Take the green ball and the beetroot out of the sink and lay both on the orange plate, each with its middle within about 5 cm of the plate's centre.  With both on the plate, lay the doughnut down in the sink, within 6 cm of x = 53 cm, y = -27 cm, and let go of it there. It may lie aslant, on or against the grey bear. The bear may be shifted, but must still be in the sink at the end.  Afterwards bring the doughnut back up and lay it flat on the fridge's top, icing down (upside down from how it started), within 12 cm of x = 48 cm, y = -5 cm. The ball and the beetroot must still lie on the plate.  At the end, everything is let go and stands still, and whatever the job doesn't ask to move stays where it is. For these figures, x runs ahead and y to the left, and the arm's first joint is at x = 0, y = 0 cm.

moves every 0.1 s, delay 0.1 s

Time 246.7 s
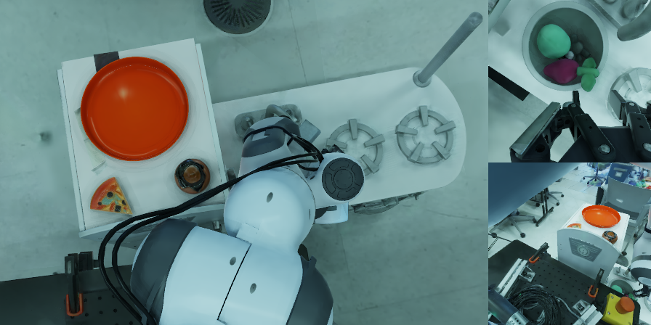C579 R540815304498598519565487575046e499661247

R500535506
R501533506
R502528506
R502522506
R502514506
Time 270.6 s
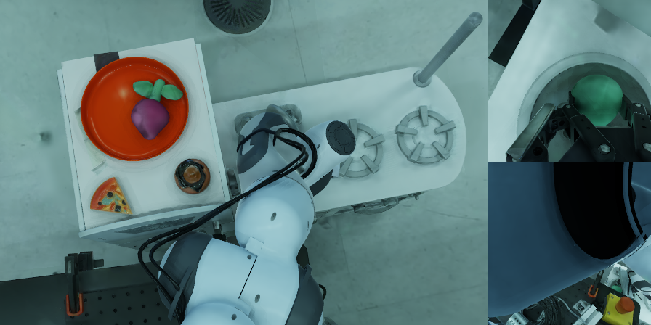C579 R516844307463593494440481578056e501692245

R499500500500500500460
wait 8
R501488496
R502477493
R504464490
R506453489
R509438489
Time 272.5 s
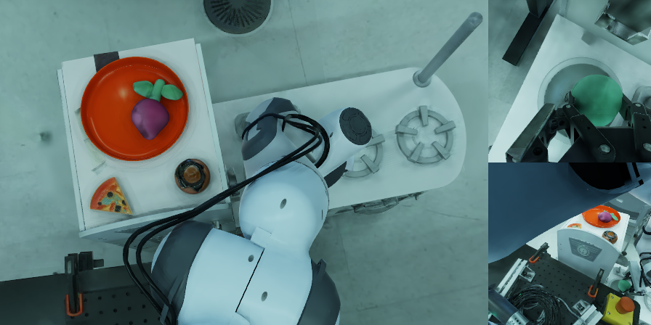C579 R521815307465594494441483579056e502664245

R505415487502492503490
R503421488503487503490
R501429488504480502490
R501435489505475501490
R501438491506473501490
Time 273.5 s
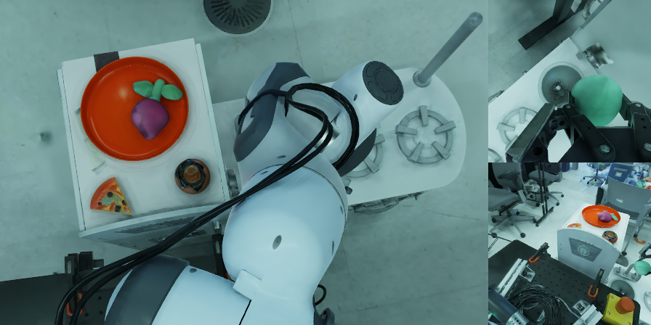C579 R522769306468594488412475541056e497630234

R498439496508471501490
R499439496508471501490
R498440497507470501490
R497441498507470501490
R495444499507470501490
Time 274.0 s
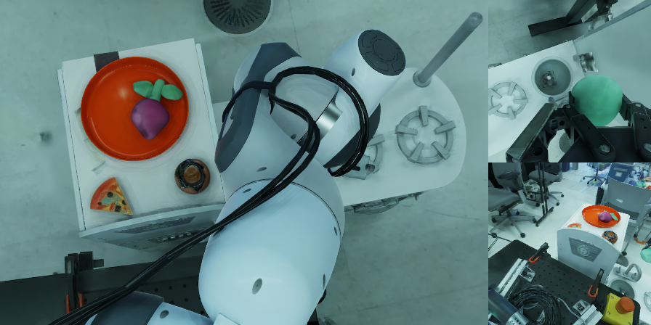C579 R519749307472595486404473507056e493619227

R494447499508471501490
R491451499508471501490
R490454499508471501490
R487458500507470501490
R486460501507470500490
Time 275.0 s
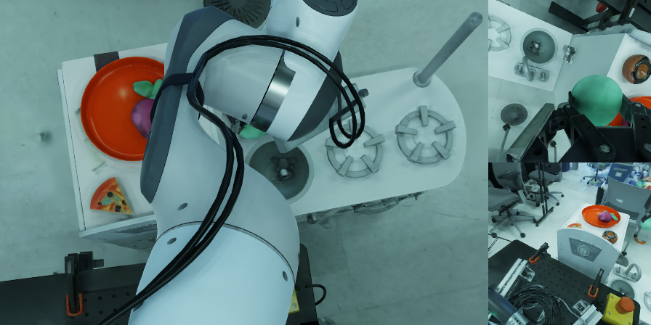C579 R502722311480597486422475443056e485608216

R467480506505479499490
R466485507505479499490
R465488509506479499490
R463491511506480499490
R462492512506481499490
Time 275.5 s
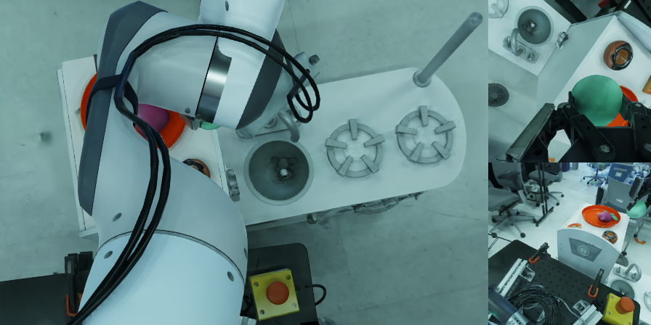C579 R486718314483597485437478425056e480605214

R462494514507481499490
R475495512506486499490
R475495514507486499490
R473496515507486500490
R467496517507484500490
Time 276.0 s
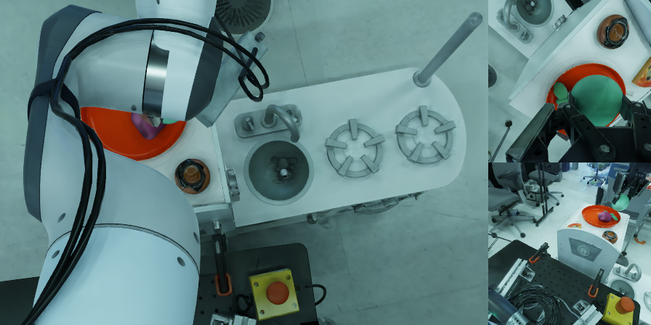C579 R471718316485598486451481415056e476605215

R474496515506487500490
R472499516506486499490
R474502517506486499490
R474505518506487500490
R476505518506488500490
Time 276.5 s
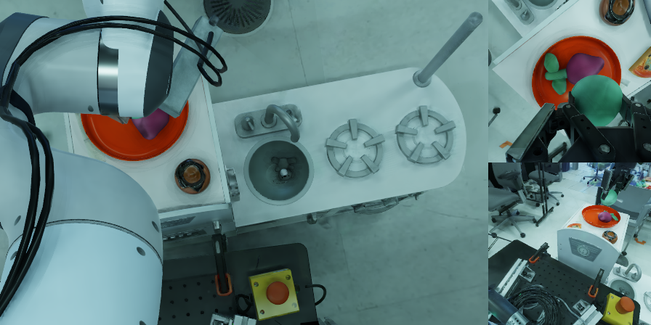C579 R458718318488598488464484408056e473605215

R484504517505490500490
R490505516505492500490
R494506516505494501490
R496507516504495501490
R497507514504495501490
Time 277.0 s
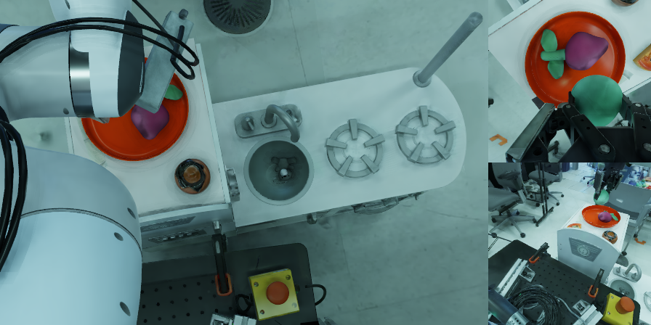C579 R451721320488599489470486406056e472607217

R497506514504496500490
R497505514504496500490
R496504513504496500490
R497504513504496500490
R499502513504497500490
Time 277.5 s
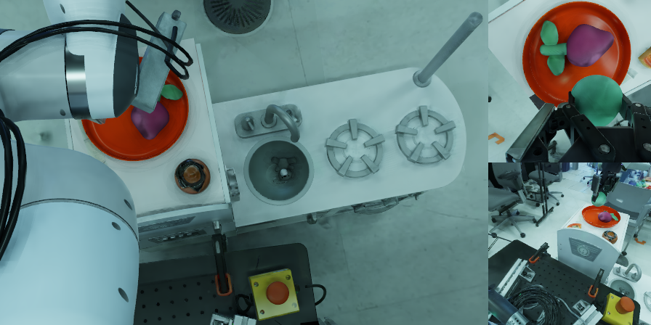C579 R449724320488599489472486405056e472608219

R501500512503497500490
R503499512503498500490
R504498512503498500490
R504497512503498500490
R504497512503498500490
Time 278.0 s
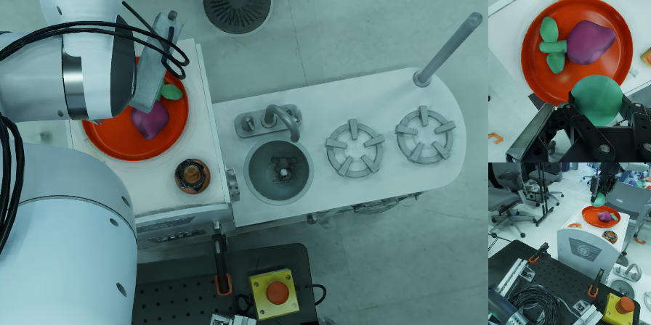C579 R448724320489599489473487405056e471608219

R503497511503498501490
R502498509
R502499506
R502500504
hold
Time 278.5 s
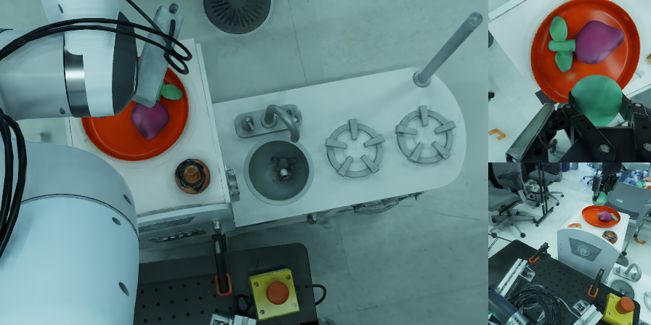C579 R450724323489599492475489404056e472608220

hold
R498500499
R498499499
R499499499
hold
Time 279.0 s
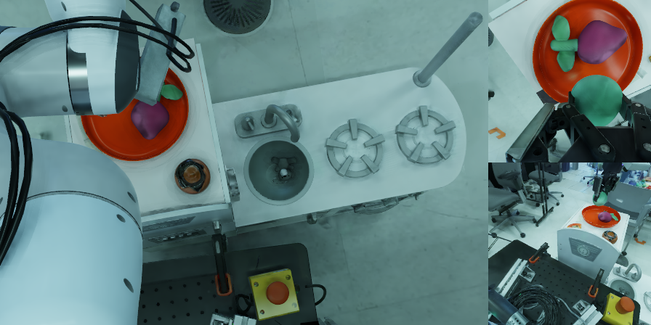C579 R449724323488599492475489404056e472609221

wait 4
R500508499
R500516499
R500521499
R500520500
R501519499
R502516499
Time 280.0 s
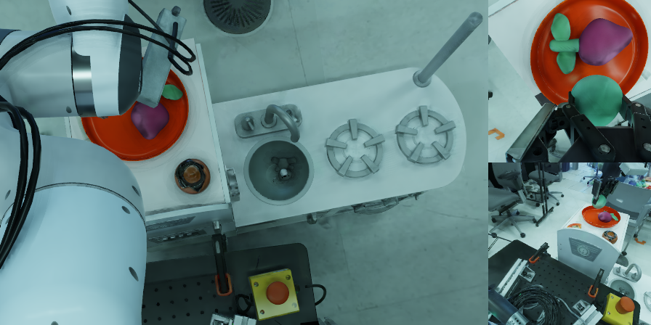C579 R449729324487599491475488404056e473610222

R502514499
R503513499
R503512499
R504512498
R504513498
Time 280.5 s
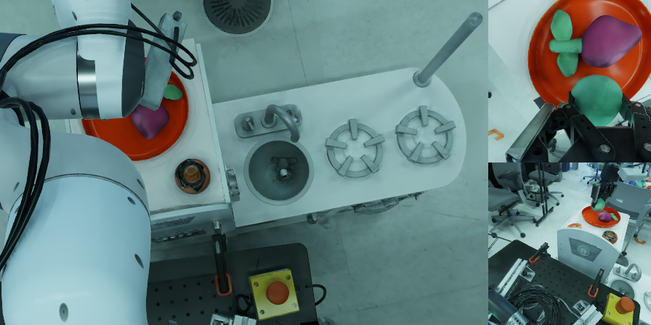C579 R448732324486599491475488404056e473612224

R504511498
R504509498
R504506498
R504504498
R504503498
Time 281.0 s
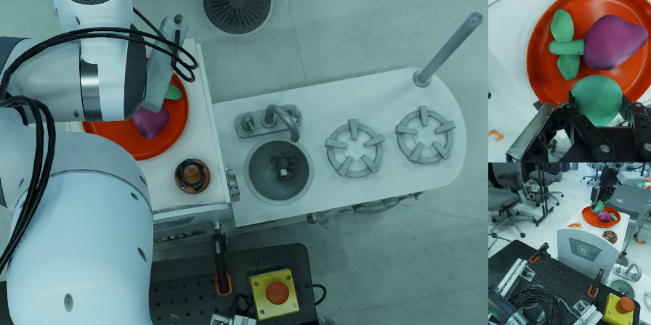C579 R449735324487599492475488404056e473612225

R502501498
hold
hold
R499498499
R499498499
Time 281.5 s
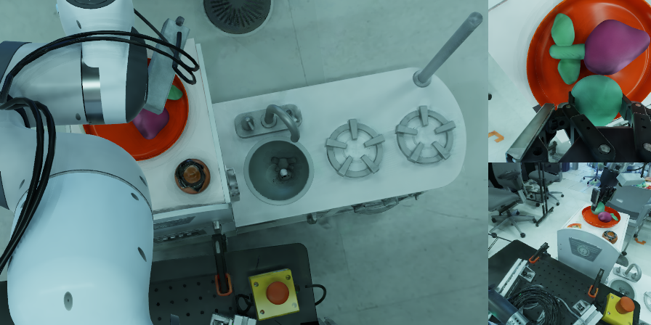C579 R449735324488599492475489404056e473612225

R500498499
R501498499
R501498499
hold
hold
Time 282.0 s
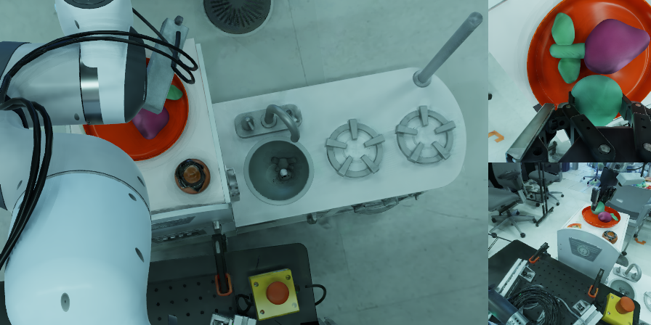C579 R449735324488599492475489404056e473612225

hold
R500500499500500500524
R500500500500500500524
R500500500500500500524
R500500500500500500517
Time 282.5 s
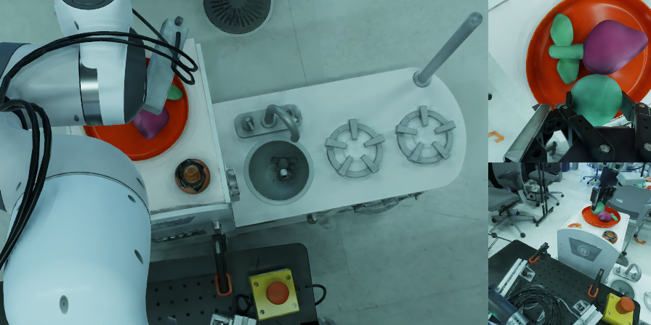C579 R450735323488599492475489404071e473612224

R500500500500500500508
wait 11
R500486501500500501500
R501472502499499502500
R510456497499497506500
R519443491497495511500
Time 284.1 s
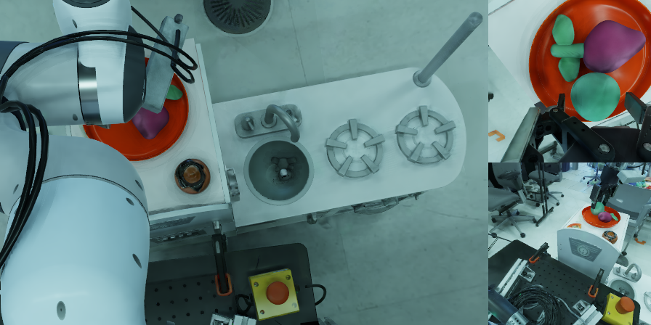C579 R450731324489599493475490404080e473610222

R527449484497493515500
R530461481497492517500
R526475480497492517500
R518486481497492516500
R506493485498494513500
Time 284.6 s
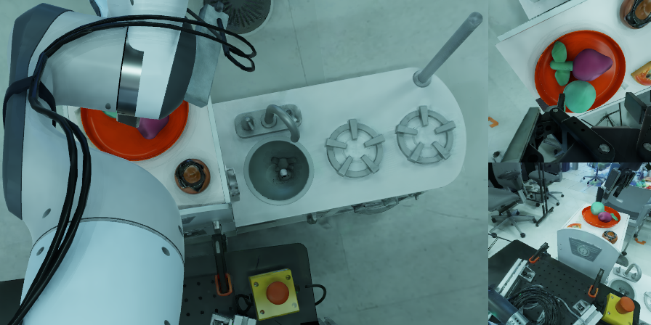C579 R463717318476596489483485403080e477606215

R501493488499494511500
R499492489499495510500
R499491490499495510500
R501490491499496510500
R501491492500496509500
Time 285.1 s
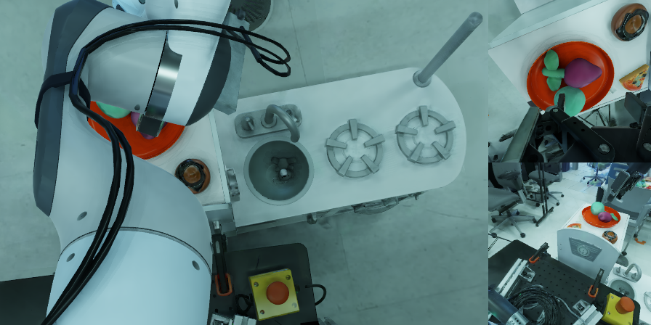C579 R467716315470594486488482402080e479605214

R501491493500496509500
R500491493500496509500
R499491493500497509500
R497492495500497508500
R495493497500498507500
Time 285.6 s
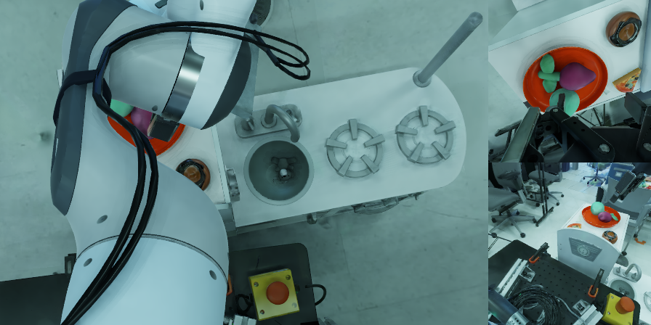C579 R470715313467593485491481402080e480605213

R493493498500498506500
R492493498500498506500
R492493499500498506500
R492493499501498506500
R494494500501498505500
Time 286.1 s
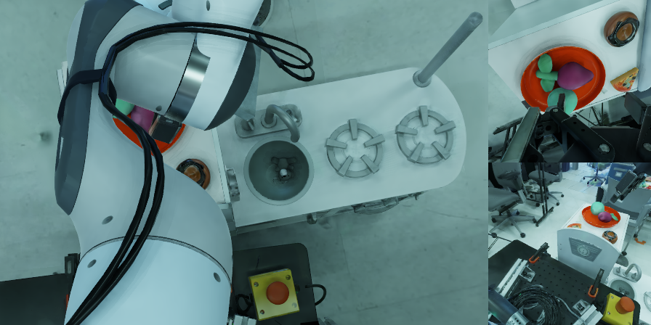C579 R469715312464592485493481402080e481605213

R497496500501499503500
R499498500
hold
hold
hold
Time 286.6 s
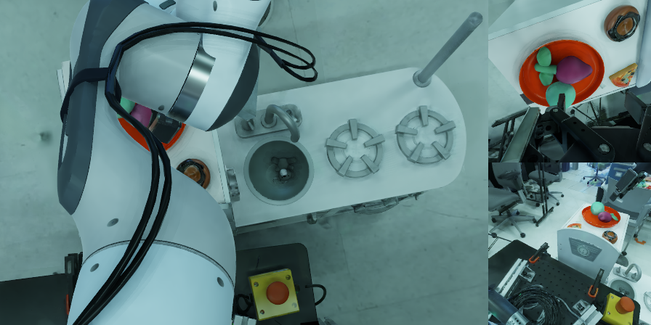C579 R468713312462591485494481402080e482605213

R501502501499499501500e502502504
R504504500497497504500e505507509
R509508499495495509500e511514518
R515513500493491514500e518523530
R521519502492488520500e524535541
R526524502491486525500e529546551
R528527502492484529500e531557557
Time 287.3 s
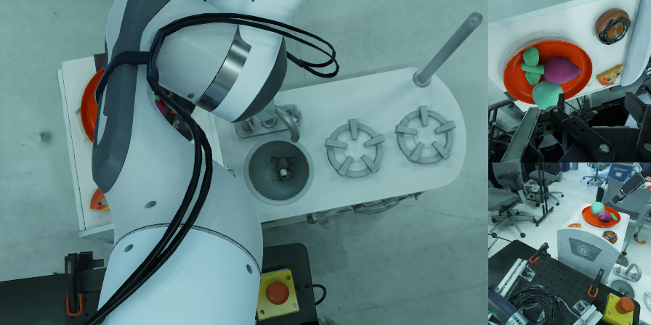C579 R472714307449582473510474404080e486610218

R530529500493482532500e531566559
R529529498495481533500e528574558
R528528496497481533500e524579555
R526526493499482532500e520581550
R523524491500482530500e515580544
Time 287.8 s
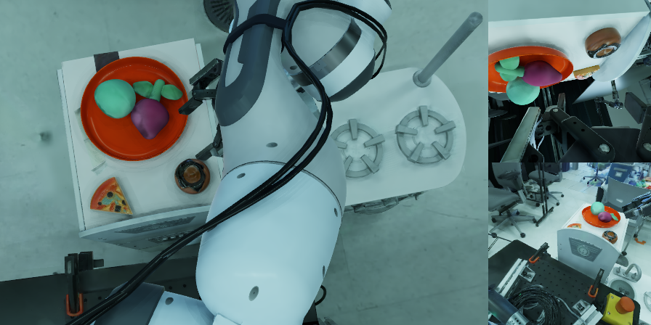C579 R482719301426551456540481410080e496629233

R520522490501484527500e510576537
R517520490502485522500e506570531
R513518492501487517500e503559524
R508516496501490510500e499546518
R504514500500493504500e497533513
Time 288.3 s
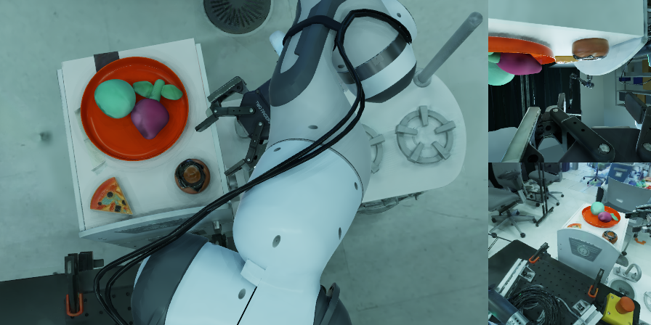C579 R489722296420527447555501417080e501647241

R502513502499495499500
R500511502498496497500
R500511501498496497500
R499511500498497497500
R499512500498498497500
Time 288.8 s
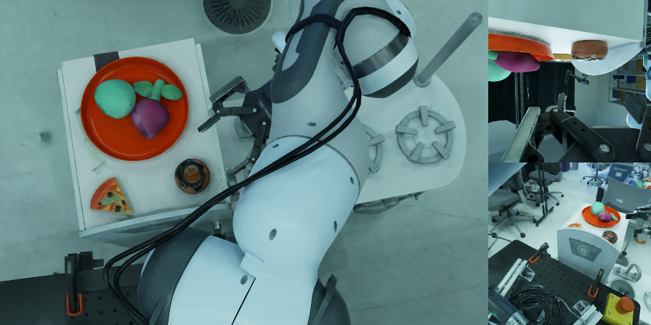C579 R489723296421527445558502419080e501652243

R499510499498498498500
R500505499
R502501499
R503499500
R502497500
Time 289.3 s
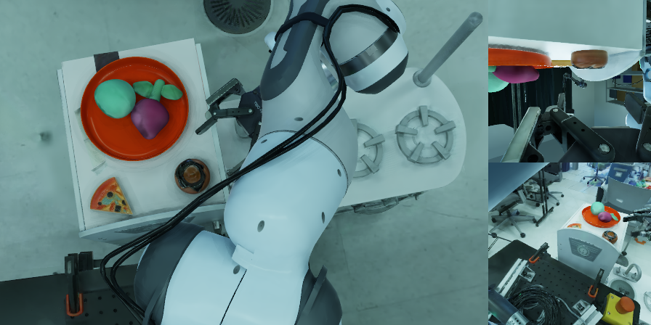C579 R489726296423527443560500420080e500654244

R501497500
R500498499
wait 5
R499499499
R499499499
R499499499
hold
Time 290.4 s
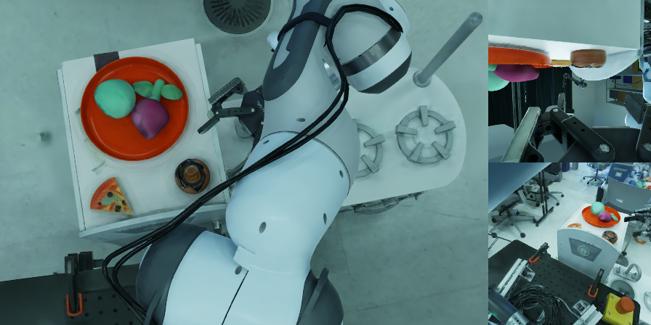C579 R489725296422527443559500420080e501655244

hold
hold
hold
hold
hold
hold
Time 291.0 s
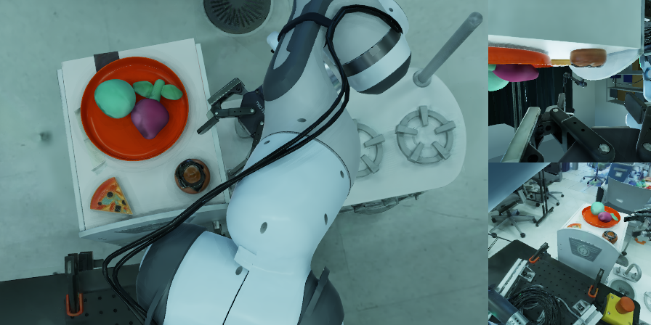C579 R489725296422527443559500420080e501654244

hold
hold
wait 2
R493509496499501502493
R487517492496502505493
R482524490496502506495
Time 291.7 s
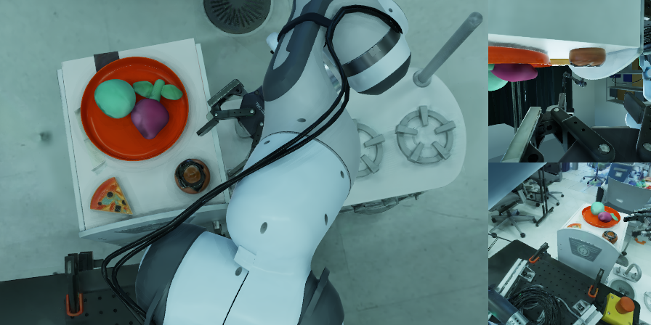C579 R488726295422525442559499420073e501654244

R481527491496503507500
R483526494497503506500e507511500
R486523496499503505500e508509498
R490519498501502503500
R496514499
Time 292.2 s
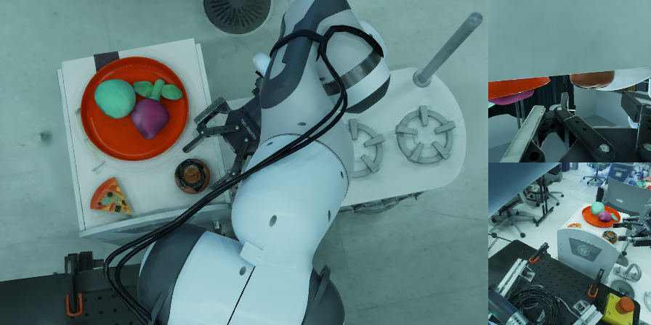C579 R481733291420516442558499419073e501655244

R498512500
R498512500
R497512500e508502496
R497513499e510502496
R497512499
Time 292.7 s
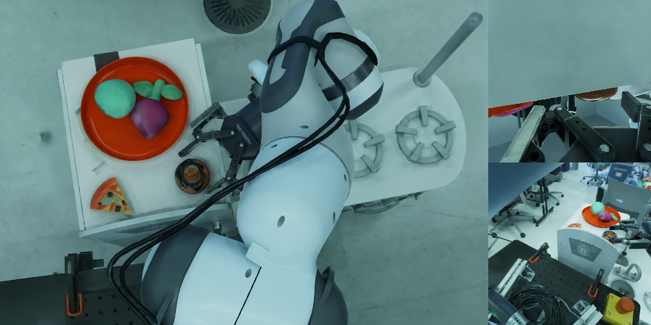C579 R480736290420517442559499419073e502656244

R499509499
R501507500
R502506501
R502505502
R502504502
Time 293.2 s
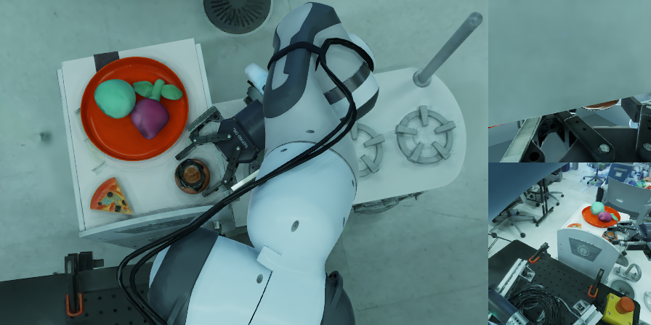C579 R479737289420516442558500419073e504656243

R502504502
R502503502
R502502501
R502501501
R501501500
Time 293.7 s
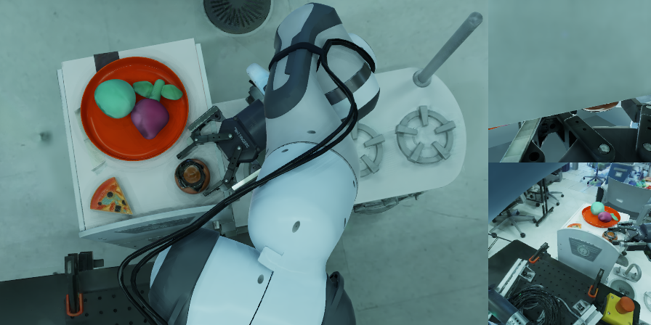C579 R479738290419517443557500418073e504656243

hold
hold
hold
R499500500500500500460
R500500500500500500460
R500500500500500500460
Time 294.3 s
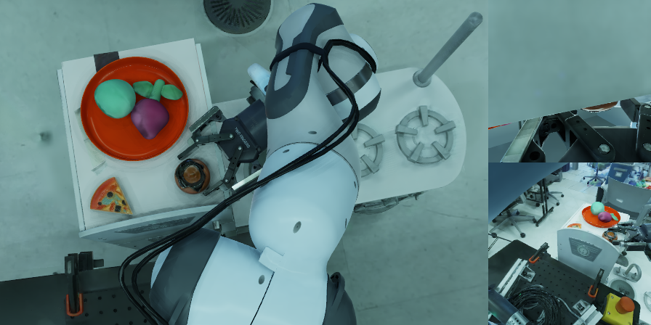C579 R480738290419517443557500418061e504656243

R500500500500500500460
R500500500500500500460
R500500500500500500460
R500500500500500500460
hold
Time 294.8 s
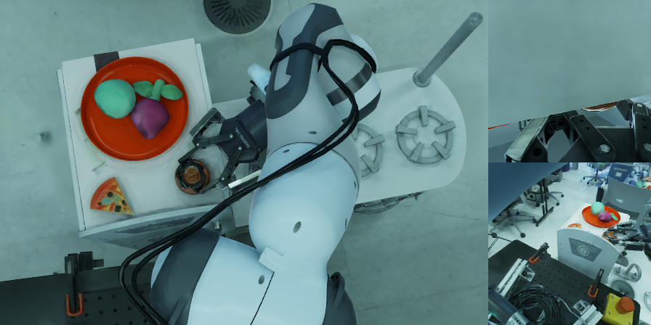C579 R480738290419518444557500418059e504653242

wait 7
R506490505502501496490
R513480509504502491490
R521471513507504486490
R526465514509505481490
R527469510511506478490
R525475506512506476490e490433470
R524486502512506475490e488436468
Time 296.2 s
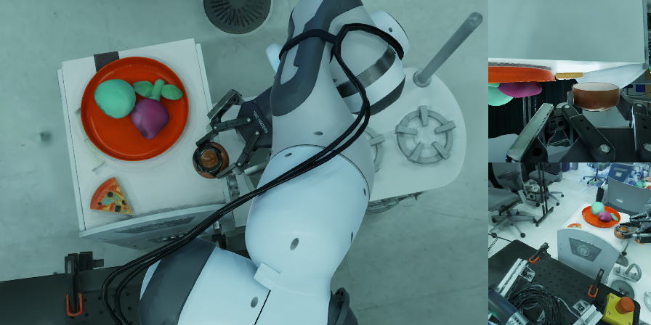C579 R490729296422541453551498414059e502641238

R523493499511506476490
R526502499510506479490
R528508498508506482490
R528511499507505485490
R524511499505504489490
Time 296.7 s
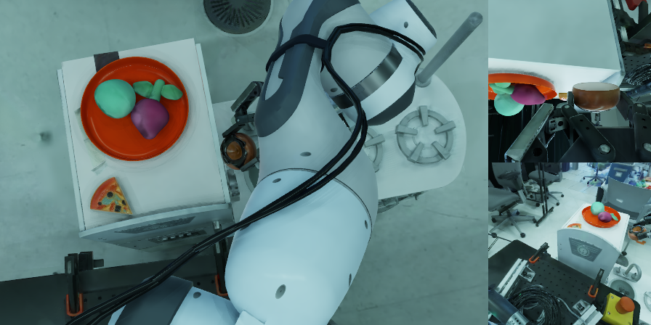C579 R501729298434567465545497410059e499626230

R519511500504503491490
R515510501504502492490
R513508501503501493490e504493492
R511506501503501494490e505494492
R509504502503501495490
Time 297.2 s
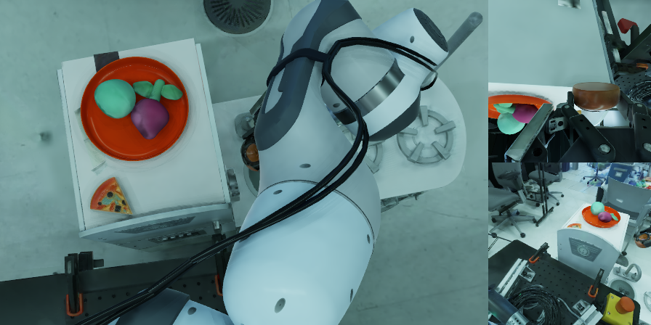C579 R507733298440574470542497409059e498623227

R508503502502502496490
R508503502502502496490
R507503503502502496490
R505501502501501497490
R503499502
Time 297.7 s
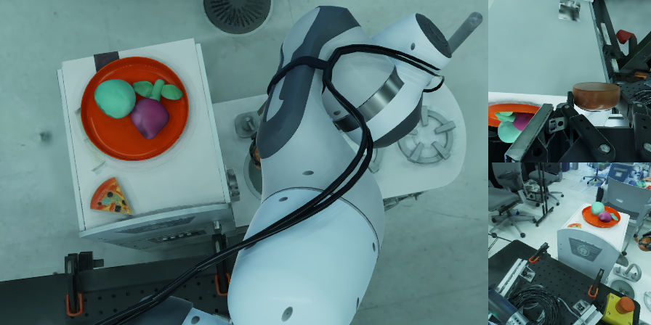C579 R510735299443578473540498409059e499622226

R501498501
R501498502
R500499502
hold
hold
hold
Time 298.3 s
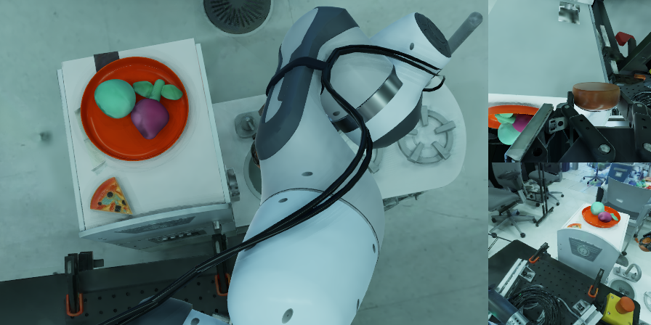C579 R510735299444578473540498409059e499621226

R501499500500501499490e501499498
R501501501499503499490e500500499
R500504501498505499490e500501500
R500507502496507498490e500502502
R499510503495510497490e501503503
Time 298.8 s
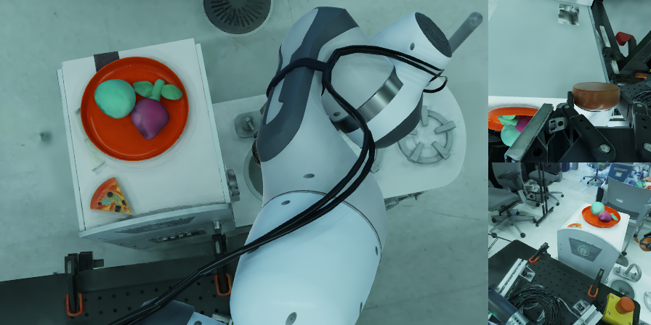C579 R511735299444579474537495407059e499621226

R500513504493513497490e501505504
R499516506492515496490e502507506
R499519507491518496490e502509507
R499522509490521496490e503511509
R499525510488523496490e503513510
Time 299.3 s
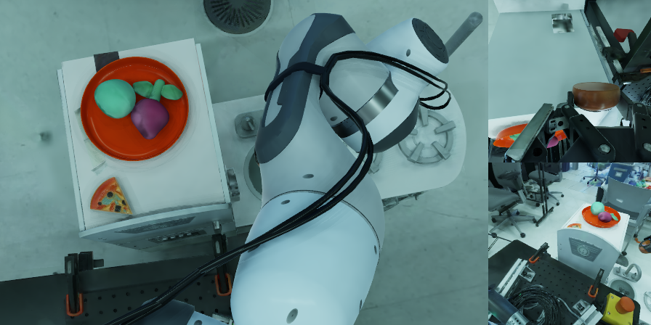C579 R512739300446581476518483403059e500622226

R499527512487526496490e504515512
R499529513486528495490e504516512
R499531513486531495490e503516513
R499532513485532495490e503517513
R499533512484534495490e502517513
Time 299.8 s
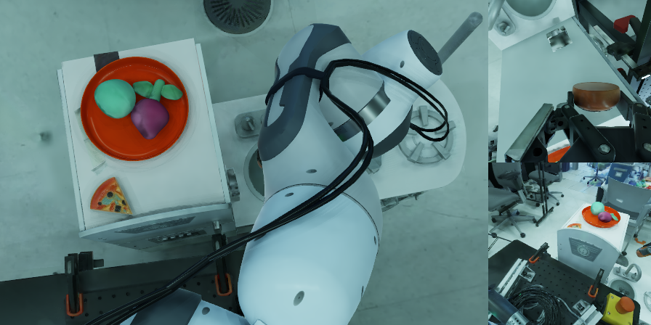C579 R512748302446582480483466407059e501625228

R501533511483535494490e502518514
R502534511482536494490e502518514
R502535510481537494490e501519514
R502536509481538494490e500519515
R503537509480539494490e500520515
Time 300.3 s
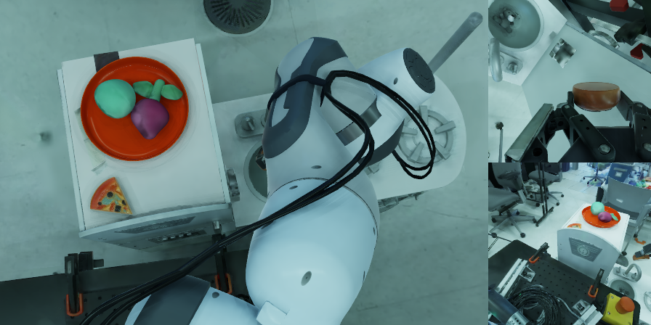C579 R513758304446583485443451433059e502629231

R503538508480539494490e499520515
R503538507480539494490e499520515
R504538506480539494490e498520515
R504538505480539494490e497520514
R504538504480539494490e497520514
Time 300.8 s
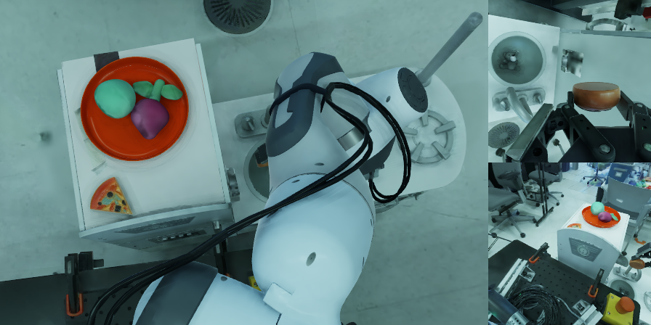C579 R515770305447584491418446481059e504634234

R505538503481539494490e497520514
R505537502481539494490e496520514
R505536501481538495490e496519513
R505535500482537495490e496519513
R506534500483536495490e496519513
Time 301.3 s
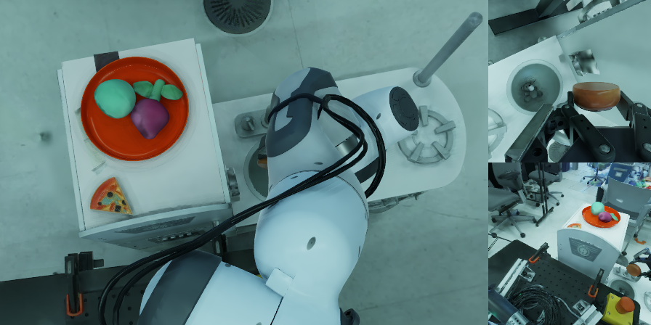C579 R517780305450586495418454533059e504639236

R506534499484535495490e495519512
R506532498484534496490e495518512
R506531498485532496490e495518512
R506529498486530496490e495518511
R506528497487528496490e494517511
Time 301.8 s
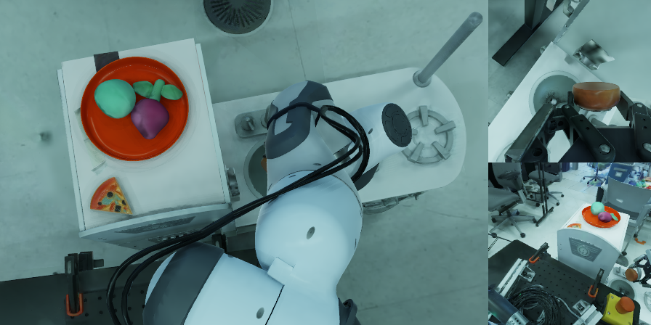C579 R519789304453588499438468571059e505643238

R505526497488526497490e494516510
R505525497489523497490e494515510
R504523497491521497490e494514509
R504520497492518498490e494513509
R503518497493515498490e493512508
